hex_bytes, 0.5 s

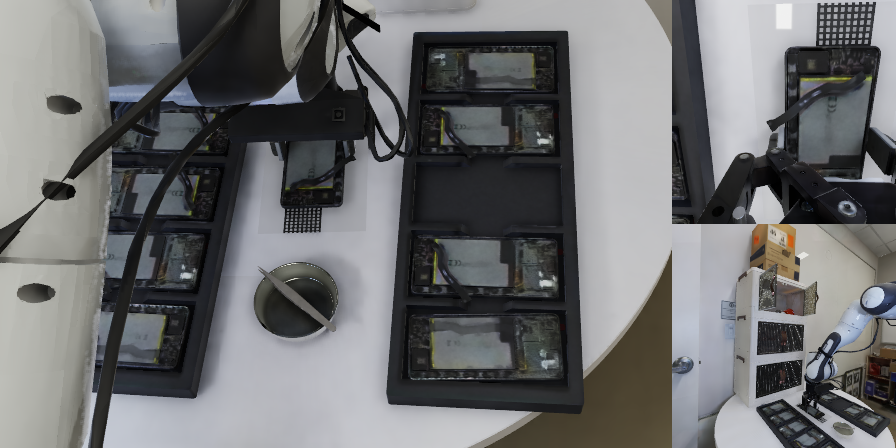R -124 854 656, 1 100 0, -100 1 6, 71. Camera 864, -10 83 54, 99 12 0

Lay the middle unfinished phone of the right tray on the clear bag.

7FD80483B80080080069E
